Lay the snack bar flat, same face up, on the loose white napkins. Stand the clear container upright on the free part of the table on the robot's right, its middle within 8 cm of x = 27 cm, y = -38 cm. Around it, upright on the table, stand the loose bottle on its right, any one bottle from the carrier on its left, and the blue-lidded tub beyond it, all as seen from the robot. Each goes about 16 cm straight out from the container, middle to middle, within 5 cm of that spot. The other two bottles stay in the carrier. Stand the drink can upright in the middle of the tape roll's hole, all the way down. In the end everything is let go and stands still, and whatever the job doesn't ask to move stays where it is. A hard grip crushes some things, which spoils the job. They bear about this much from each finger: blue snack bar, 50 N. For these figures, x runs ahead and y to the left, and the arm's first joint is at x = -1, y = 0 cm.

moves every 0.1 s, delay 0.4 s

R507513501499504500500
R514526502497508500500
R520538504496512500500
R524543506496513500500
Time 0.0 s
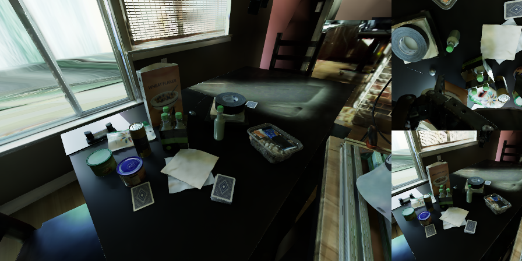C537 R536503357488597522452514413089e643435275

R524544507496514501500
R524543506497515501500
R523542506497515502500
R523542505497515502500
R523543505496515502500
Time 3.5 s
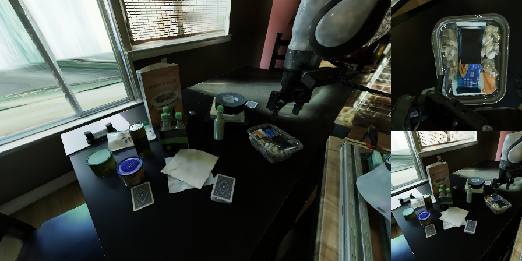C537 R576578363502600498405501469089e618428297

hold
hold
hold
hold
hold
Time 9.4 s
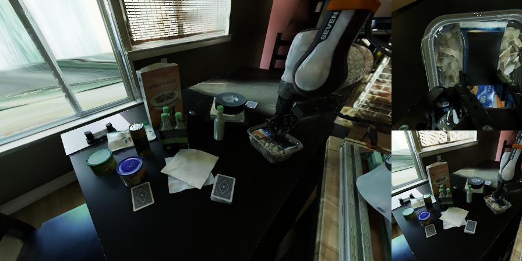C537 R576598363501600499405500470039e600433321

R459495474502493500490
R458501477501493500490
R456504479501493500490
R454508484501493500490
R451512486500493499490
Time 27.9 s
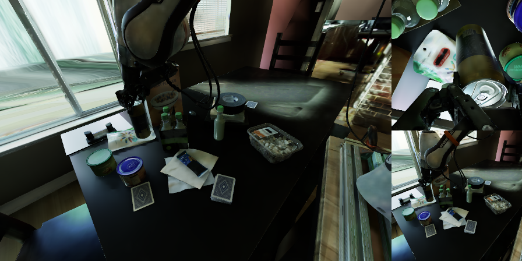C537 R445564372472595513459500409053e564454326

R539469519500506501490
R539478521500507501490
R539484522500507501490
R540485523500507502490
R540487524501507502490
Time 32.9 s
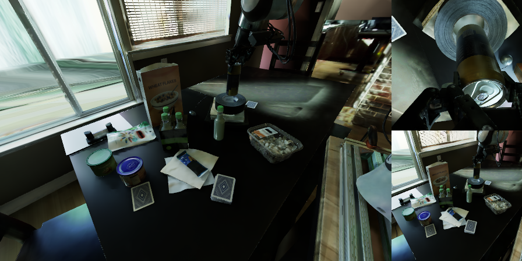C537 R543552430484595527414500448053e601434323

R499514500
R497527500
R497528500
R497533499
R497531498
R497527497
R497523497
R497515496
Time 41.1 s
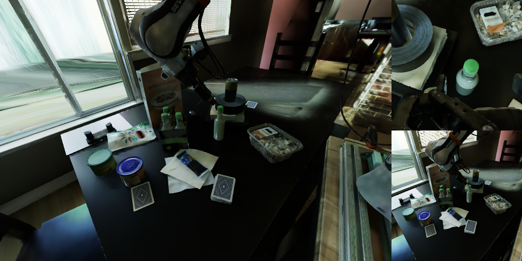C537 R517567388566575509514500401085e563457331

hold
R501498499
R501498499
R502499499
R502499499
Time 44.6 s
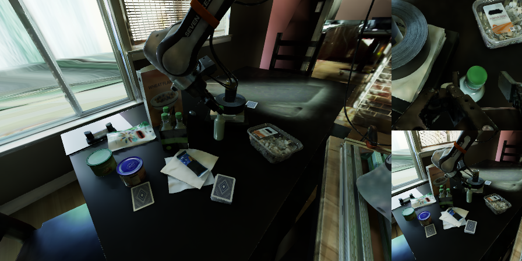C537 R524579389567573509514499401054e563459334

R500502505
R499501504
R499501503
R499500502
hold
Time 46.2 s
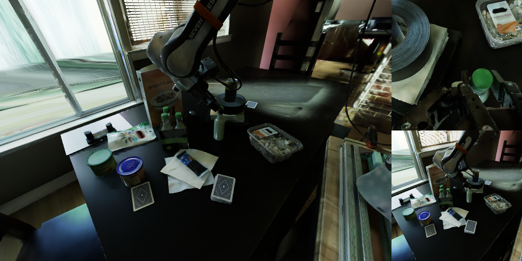C537 R526581390566574510515500401029e564459334

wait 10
R500490499
R500479499
R508466500500502500490
R516454501
R537448503500505499490
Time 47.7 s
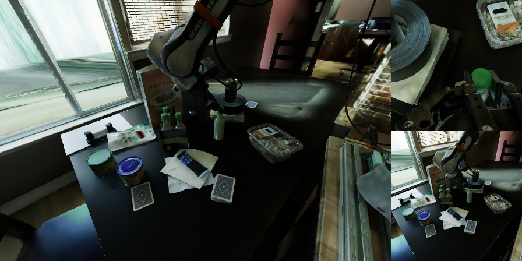C537 R526581390566574510515500401026e564458334

R554446504499507499490
R562451504499508499490
R563456504499508499490
R558463502499507500490
R552469500499507500490
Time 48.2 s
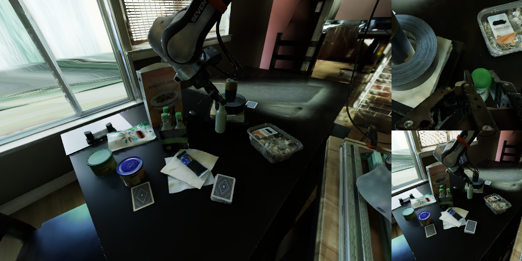C537 R529570393566575510513501401026e568453332

R549477500499507500490
R548483502499506500490
R548491505499506500490
R547498508500506500490
R546503511500506501490
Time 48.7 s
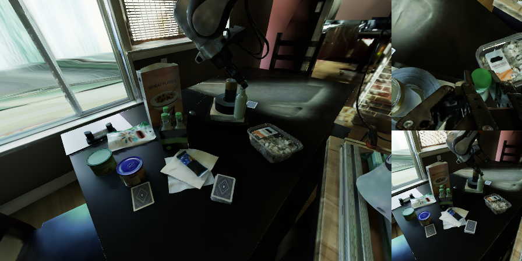C537 R550557398567574503504501400026e581443328

R545505513501505501490
R545505515501505500490
R544504517502504500490
R544504519502504500490
R544503520502504500490
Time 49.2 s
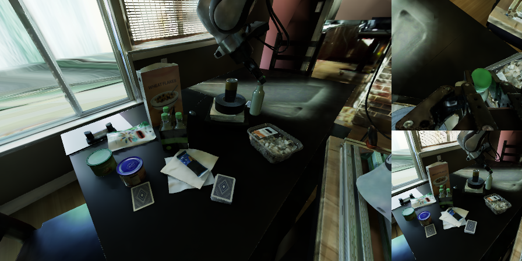C537 R568556401567574496495499400026e588439327

R544503521502504499490
R544503523502503499490
R543504524502503499490
R543506525502503499490
R542507527502504498490
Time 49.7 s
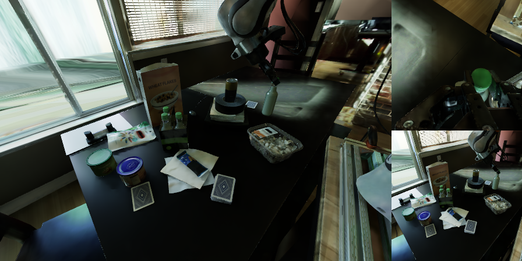C537 R585559406566575489486498401026e592439330

R542509528501504498490
R542510530501504498490
R541510533501503497490
R540509537501503497490
R540509538501504497490
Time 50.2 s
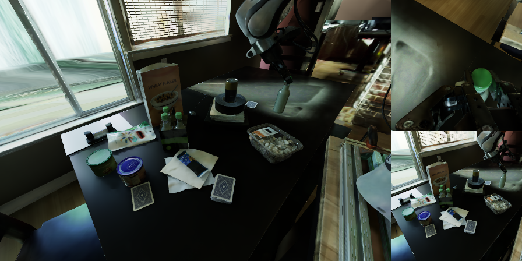C537 R602561412564575485478498402026e596439333

R539509539501504497490
R539510540501504497490
R539510540501504497490
R538511540501504498490
R538512541500505498490
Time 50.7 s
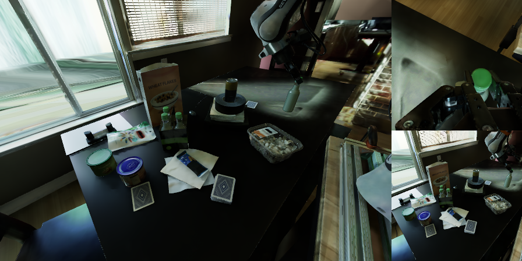C537 R618564420562576480471498404026e598442339

R537512541500505498490
R536513541500506499490
R534515541500506499490
R533516541500506499490
R530517539499505499490
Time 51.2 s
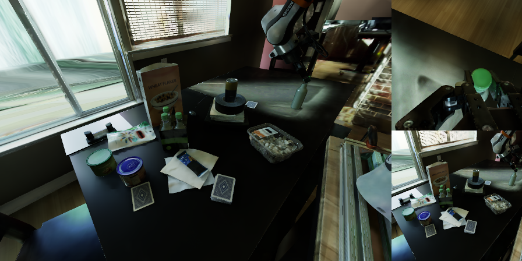C537 R634567430562575477465500406026e600448348

R522515532499504499490
R516517526499503499490
R510518521498503499490
R507517518498503499490
R506516515498503499490
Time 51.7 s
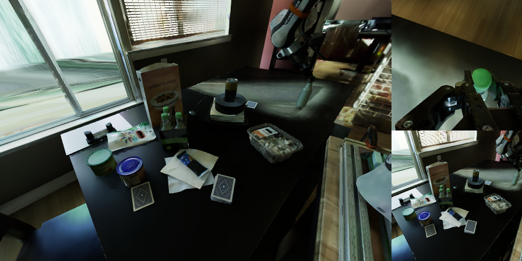C537 R648571441560575473459501409026e603456357

R506514513498502499490
R504510510
R502509508
R500509506
R500511505
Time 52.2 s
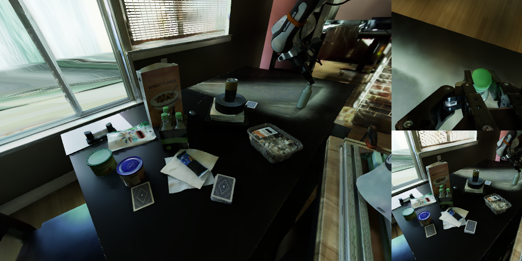C537 R652576447560575472457501410026e604463363

R500512505
R500511505
R500509506
R499506506
R499505506
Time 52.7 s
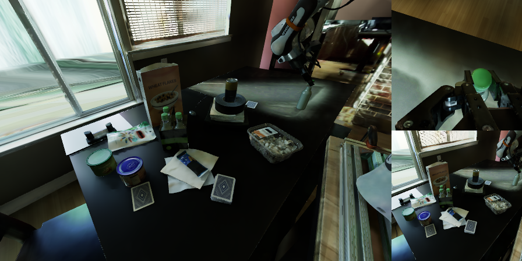C537 R654579448560575472457500410026e604466365

R498504505
R498504505
R499504504
R499503502
R499502500
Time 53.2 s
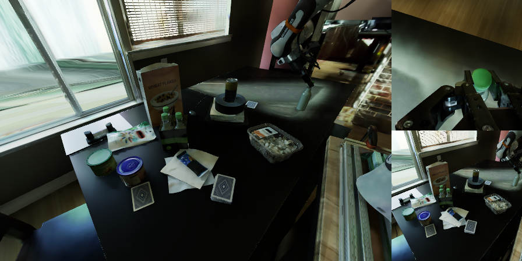C537 R654581448560575471457500410026e604468365

R499502499
R499502499
R499502499
R499502498
R499502499
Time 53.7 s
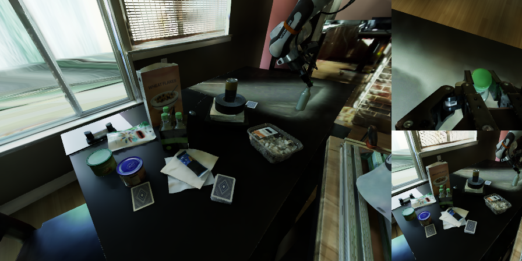C537 R654581450560574470456500410026e605469367

R499502499
R499502499
R499502499
R499502499
R499502499
R499502499500501500529
R499502499500501500529
R499502499500501500529
R501500500501500500520
R501497501501500499511
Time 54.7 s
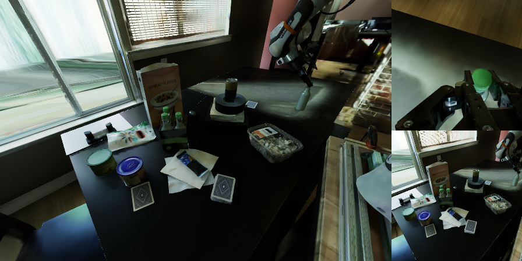C537 R654581450560574470456500410026e605470367

R501496501
R501496501
R501496501
R501496501
R501496501
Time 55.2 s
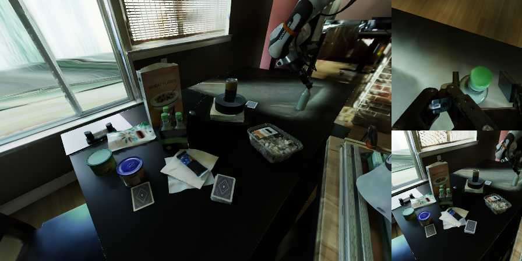C537 R653583449560574469456499410055e605470367

R501497500
R501497499
R501498499
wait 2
R495493501
R490487503
R481477504501500500500
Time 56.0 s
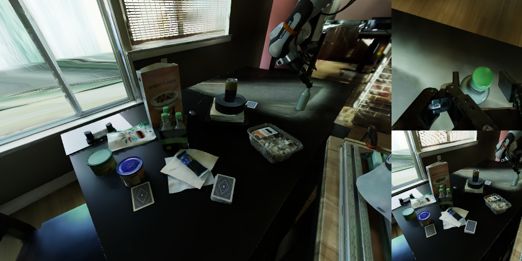C537 R653582450560574470455500411055e605470367

R475469504
R469467494503502499500
R465469484505504499500
R463480471507505499500
R464489460508505499500
R467498455509504499500
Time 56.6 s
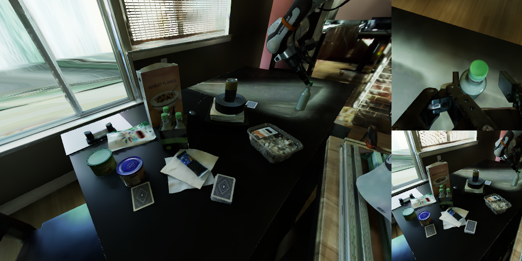C537 R649576452560575472456502410055e603467365

R469503455510503499500
R470506456511503500500
R470506457511503500500
R470505458511503500500
R470504459512503499500
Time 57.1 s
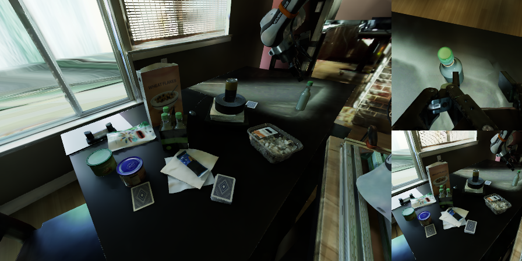C537 R634570444560577476451512414055e599457357

R470503460512503499500
R470503461512503500500
R470503462512502500500
R470502463512502500500
R470502464512503500500
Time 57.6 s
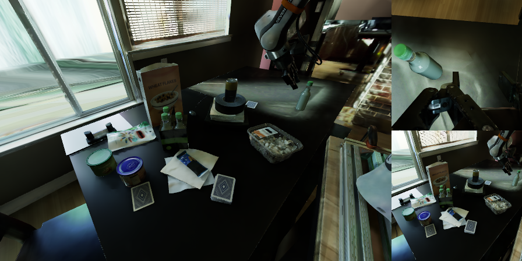C537 R622574429560578483447524419055e596448346

R470502464512503500500
R469503465512503500500
R469503465512503500500
R468503465512503500500
R468502466513503500500
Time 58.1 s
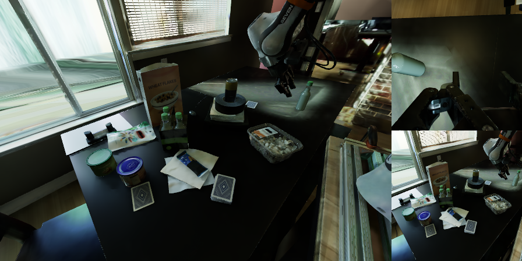C537 R609576415561579492444535425055e594442337

R468502467513503500500
R468502468512503500500
R468502468512503500500
R468502469512503499500
R468503469512503499500
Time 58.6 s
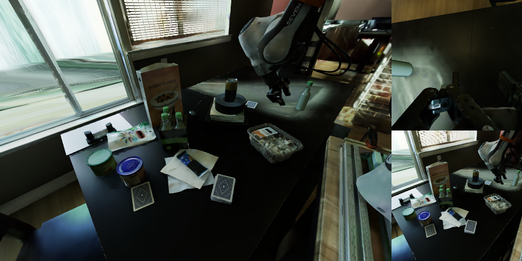C537 R597579402561579500441546434055e593438330

R468503469512503499500
R469502469512503499500
R470501470512503498500
R470500470512503498500
R470500470512503497500
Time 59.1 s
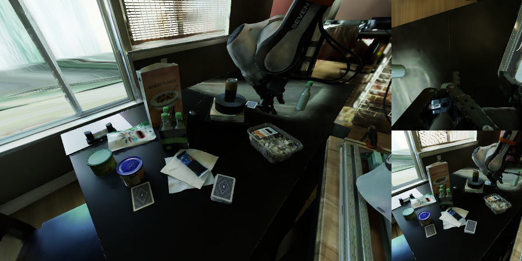C537 R584582388562578509438556445055e590437324

R470500470512504497500
R470501470512504497500
R480502480508503497500
R482503482507504496500
R483504484506504496500
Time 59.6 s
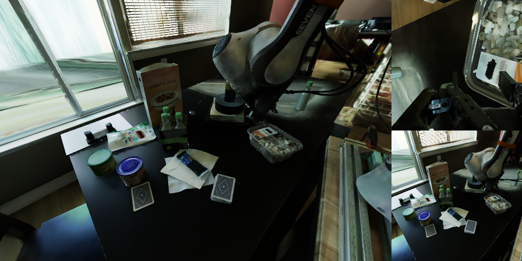C537 R571584375562576517436563456055e586437319

R482504485506504496500
R483504488504504497500
R484503489503504497500
R486503491503504497500
R487502492502504497500
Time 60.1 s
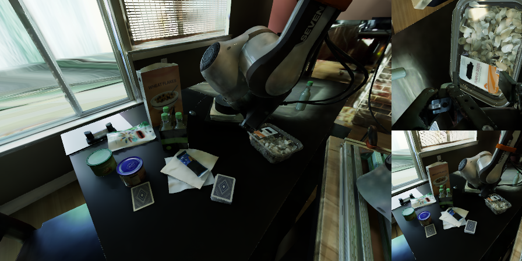C537 R563585366563573525435568465055e582438316

R487502492502503497500
R488502492502503496500
R488502492502503496500
R489503492501503496500
R489503493501503497500
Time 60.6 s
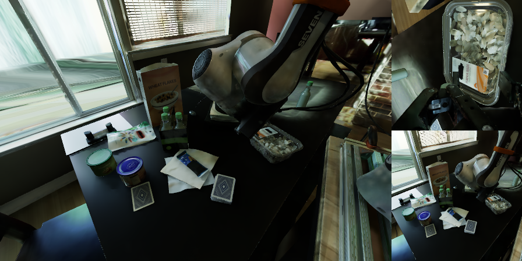C537 R559586361564572527434569470055e579439315

R492502496500503497500
R494501498500503497500
R495501499500502497500
R495500499499502497500
R495500499499502497500
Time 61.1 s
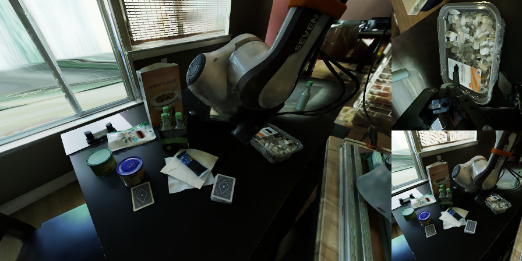C537 R556586359564571529434570473055e577440314

R495501499499502497500
R497502499
R498502500
hold
hold
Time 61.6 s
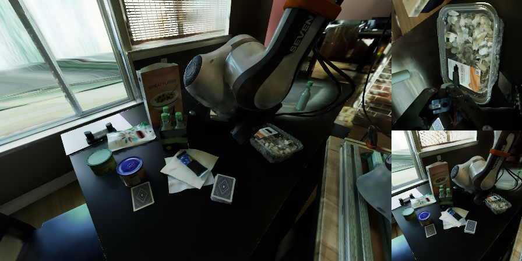C537 R555586359566570528435571474055e575441314

R501498500
R501498500
R501498500
R501498500
R501498500
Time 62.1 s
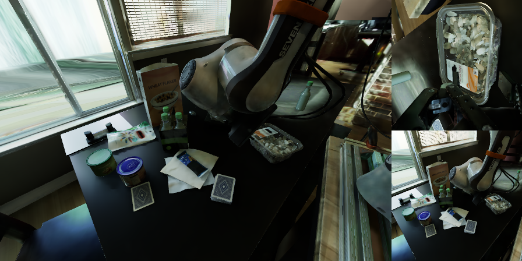C537 R555587358567569527436573475055e573442315

R501498500
R501498500
R501498500
R501498500
R501498500
R502498500
R502499500
R503500499
R503500499
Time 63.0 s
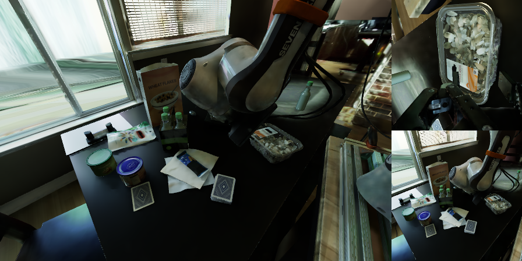C537 R554587358567569527436572474055e573442315

hold
hold
hold
hold
hold
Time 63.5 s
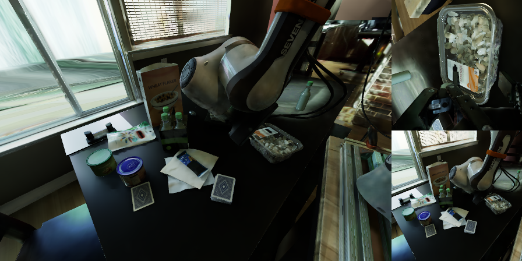C537 R555586358567569527436572474055e574442315

R504515502500499501487
R507526504500499501487
R507529504500499501490
R508533507
R507533509
R506532510502498501500
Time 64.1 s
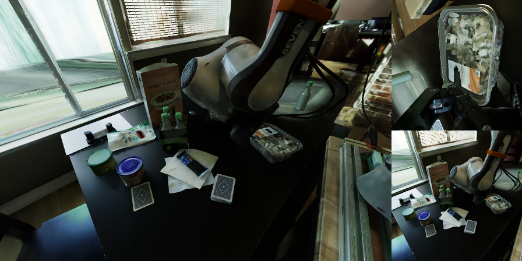C537 R556587358567569526436572474047e574442315

R505530510503498501500
R504526509503499501500
R503523508503499501500
R502521508503499501500
R502519508503499502500
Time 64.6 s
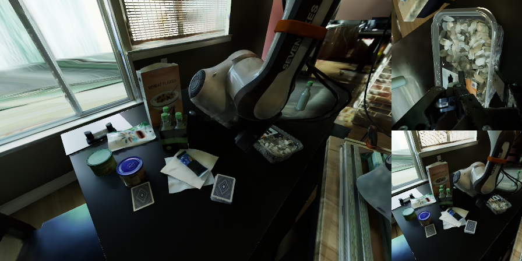C537 R560594359568569525436572472042e571444317

R502519508503498502500
R502519508502498502500
R501517507
R500515506
R498513506
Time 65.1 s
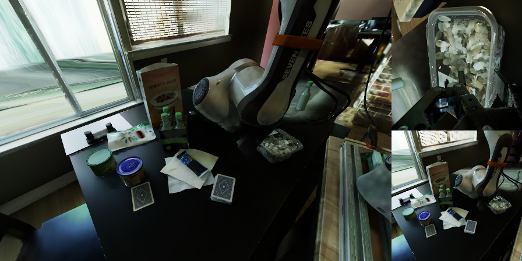C537 R562598360568569525436572473042e568447319

R498511505503499501500
R498510504
R498507503
R497504502
R497501502
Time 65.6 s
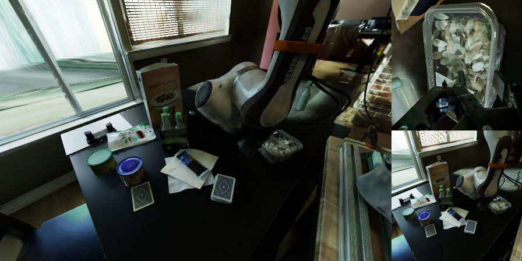C537 R563601361567570526436572472042e567448320

R497499502
R498499501
hold
hold
hold
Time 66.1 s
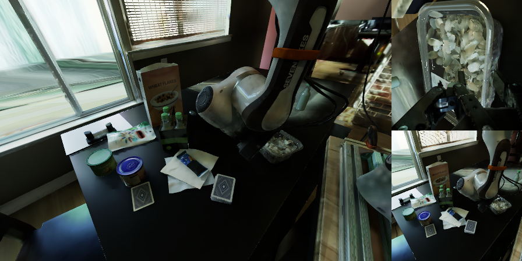C537 R563603361567569528436572474042e566450321

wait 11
R501499499499500500460
R500499500499500500460
R500499500500500500461
R499500500499500500470
R499500499499500501478
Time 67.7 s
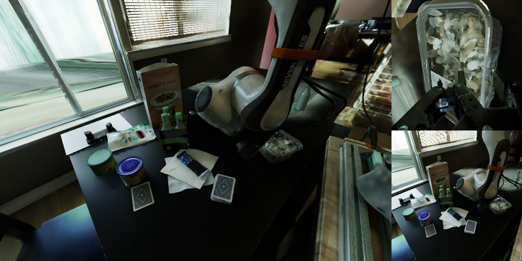C537 R563603361567569528436572474040e566450321

R500500499499500501481
R500500500499500501481
R500500500499500501481
hold
hold
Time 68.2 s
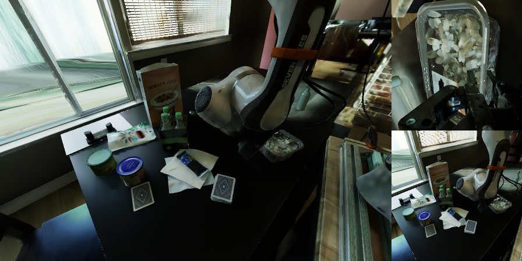C537 R563603362567569528436573474019e566449321

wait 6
R500492500
R500484500
R504473504499502501490
R507463507499503501490
R517462515499507501482
R526465522499511501482
R534474527498514501482
R538481530498515501490
R538488530498516500490
R535491530498516500490
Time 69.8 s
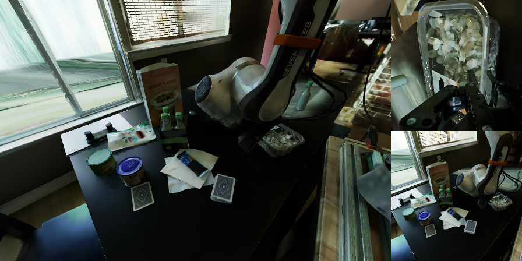C537 R564597365568569527435573477018e570446321

R531494531498516501490
R528496533498515501490
R528498535498515501490
R528500536499515500490
R528501537499516500490
